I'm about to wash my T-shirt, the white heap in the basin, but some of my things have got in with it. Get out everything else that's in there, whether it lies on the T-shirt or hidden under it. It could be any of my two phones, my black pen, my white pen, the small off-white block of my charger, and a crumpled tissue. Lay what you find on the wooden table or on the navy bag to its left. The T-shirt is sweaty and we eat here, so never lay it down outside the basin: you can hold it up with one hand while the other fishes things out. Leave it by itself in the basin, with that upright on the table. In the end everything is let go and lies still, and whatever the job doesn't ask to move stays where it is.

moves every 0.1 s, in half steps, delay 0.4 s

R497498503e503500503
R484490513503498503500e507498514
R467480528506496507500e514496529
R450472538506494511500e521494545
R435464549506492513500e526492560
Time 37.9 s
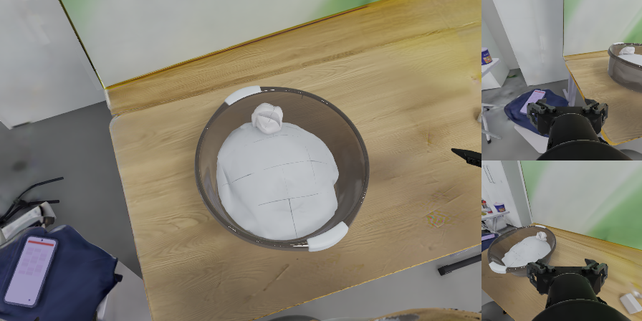C565 R600665348444557560571495570103e650636213 L421702269491557582600502510103e489668143

R421456557507492516500e529488574
R409450561506492517500e529482585
R399450559503492519500e527478595
R388450559501492520500e524472607
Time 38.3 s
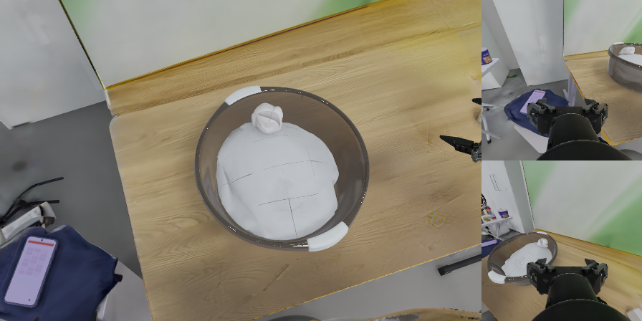C565 R592660354439552560569497572103e653635220 L421702269491557582600502510103e489668143

R383454556497494518500e517466614
R378462552493496517500e510460620
R374470546490496515500e501454626
R374484540485498511500e489446629
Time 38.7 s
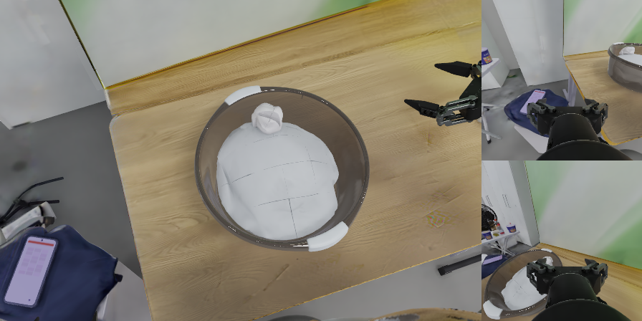C565 R576651364431542559566502575103e658632235 L421702269491557582600502510103e489668143

R377500533480502507500e478440629
R381516523476504501500e467436627
R389534514473504493500e455432622
R397552504470506488500e445428616
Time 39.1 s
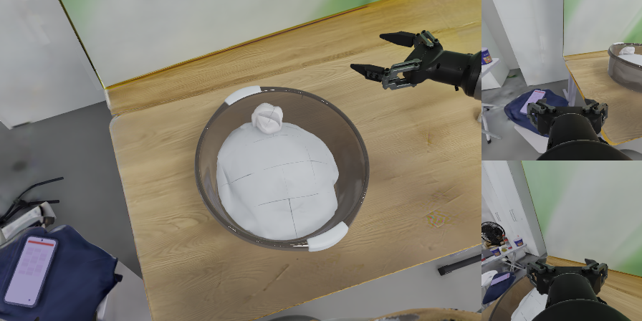C565 R547642376424535554562517577103e660622263 L421702269491557582600502510103e489668143

R413564497473508483500e436422606
R431570490475510475500e428422594
R449576482475512471500e422424583
R467580474477514467500e417426572
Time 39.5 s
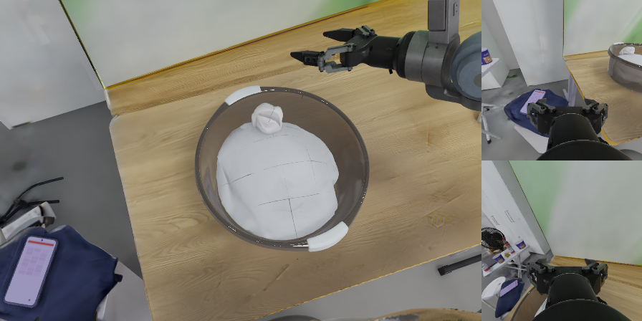C565 R526645381425543550564529571103e654611285 L421702269491557582600502510103e489668143

R486578471480514464500e415430561
R500574468483512463500e415436550
R514564469484512464500e420440539
R525554471488514465500e425446530
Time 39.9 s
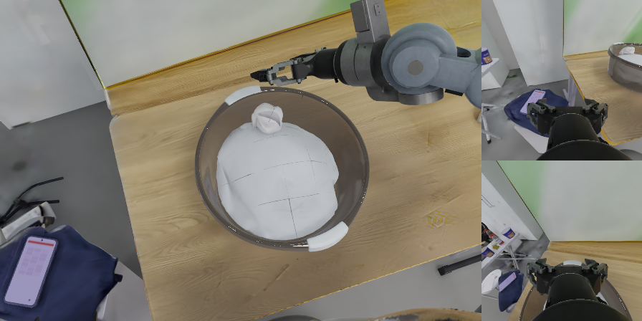C565 R511663377440567544576530558103e638594307 L421702269491557582600502510103e489668143

R529544475491512468500e431454522
R529534477492508471500e442462516
R528524483494508476500e452472511
R520514488498506484500e465478506
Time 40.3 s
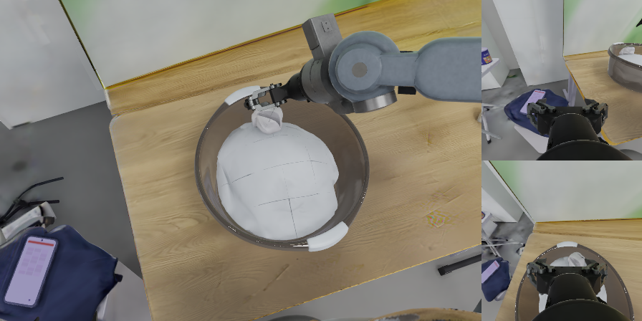C565 R512678370464585539587516546103e621581317 L421702269491557582600502510103e489668143

R513508494499504491500e480488503
R507502499e493494501
hold
hold
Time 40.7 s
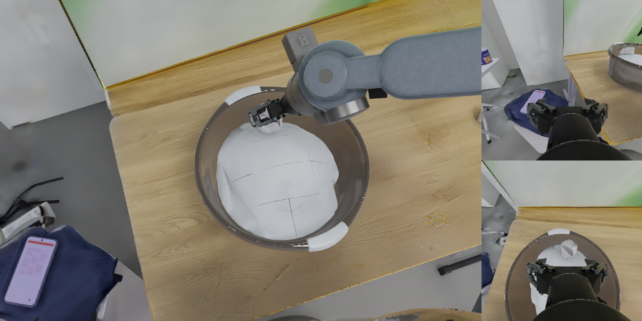C565 R517684365482592536591502541103e611574320 L421702269491557582600502510103e489668143

hold
hold
R495518524501504498500
R488538545501506498500
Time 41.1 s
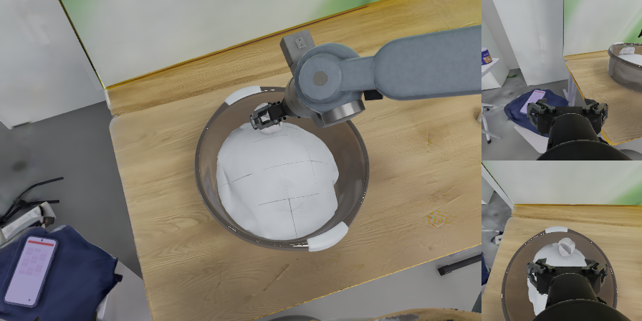C565 R519685365486592536592499539103e608573320 L421702269491557582600502510103e489668143

R489540543500506500500e481542531
R490540546500508500500e488552530
R486544551500508500500
R488538545500506500500
R493538527
R496542516e499550519
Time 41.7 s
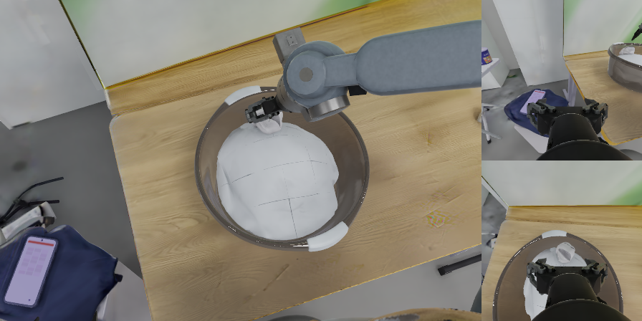C565 R517690371488592537593498537103e604576324 L421702269491557582600502510103e489668143

R499532504e507550514
R500530500
R497526501
R500530500
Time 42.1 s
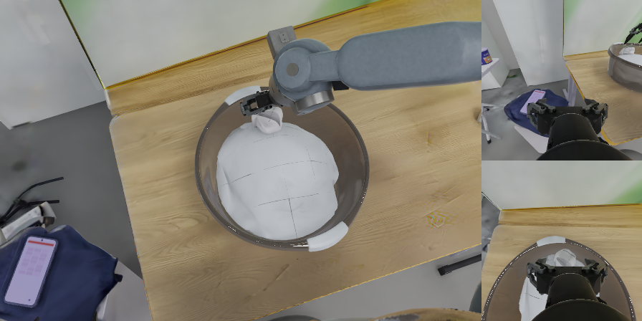C565 R515699379489592538594498533103e600583328 L421702269491557582600502510103e489668143

R500520500e506532507
R500516500e510536506
R501516498
R501516498
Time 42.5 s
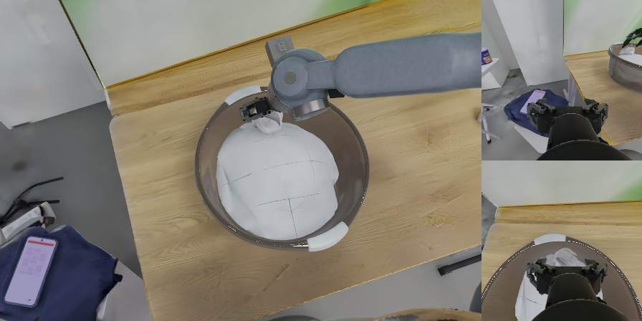C565 R515705379489592537594498533103e600590331 L421702269491557582600502510103e489668143

R501512503
R499512502
R500514500e506528502
R500514500e507530503
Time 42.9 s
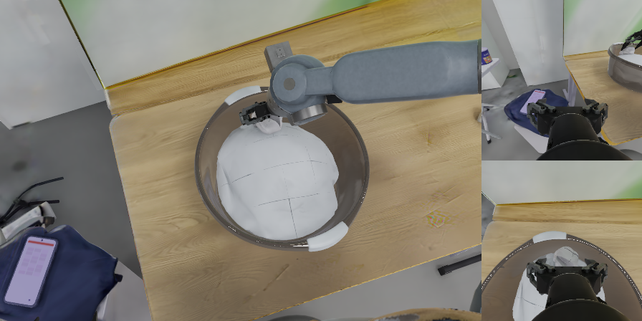C565 R515708379489592537594498533103e601595331 L421702269491557582600502510103e489668143

R501512498
R500504500
hold
hold
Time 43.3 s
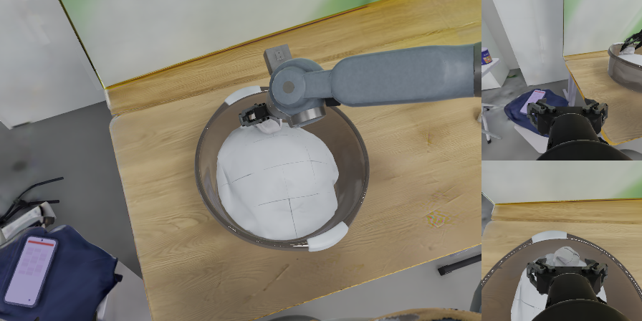C565 R515710379489592537594498533103e601597332 L421702269491557582600502510103e489668143

hold
R502502501500500500460
R502502501500500500460
R502500501500502500460
R500500500500500500460
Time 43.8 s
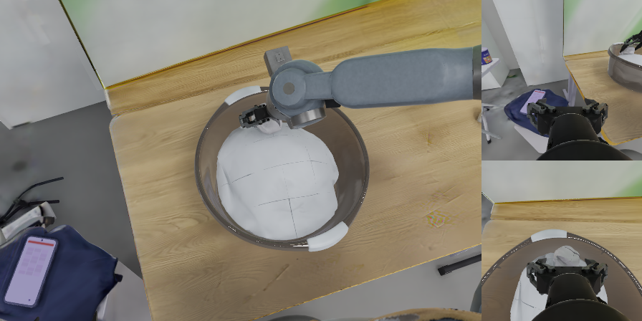C565 R515711379489592537594498533103e602599332 L421702269491557582600502510103e489668143

R498500499500500500460
R498500499500500500460
R500500500500500500460
R500500500500500500460
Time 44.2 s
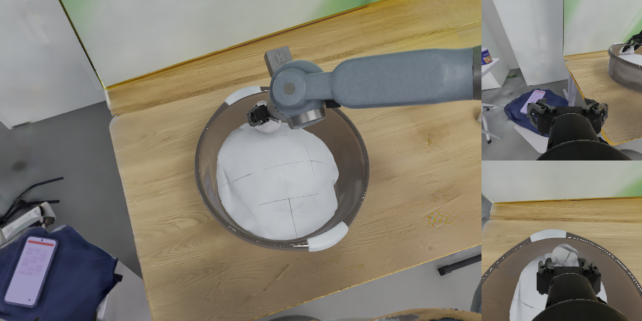C565 R515711379489592537595498533066e602599332 L421702269491557582600502510103e489668143

hold
hold
hold
hold
